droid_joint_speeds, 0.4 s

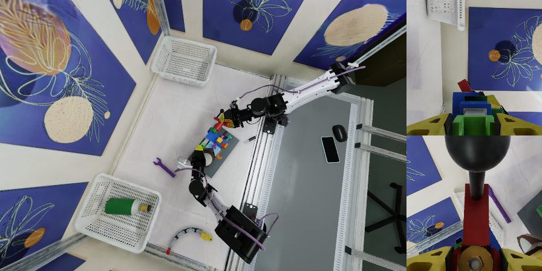R joints 35 52 21 10 6 114, 278 -135 157, 82 44 -37, -47 16 -87, 28. L joints -21 111 40 72 55 -93, 344 21 154, 23 -97 0, 3 1 100, 28. Camera 293 115 847, 8 -22 -97, -95 -31 -1

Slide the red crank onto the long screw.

[0.04, 0.05, 0.02, 0.04, 0.04, 0.01, 1.00, 0.02, 0.02, 0.02, 0.01, 0.04, -0.02, 1.00]
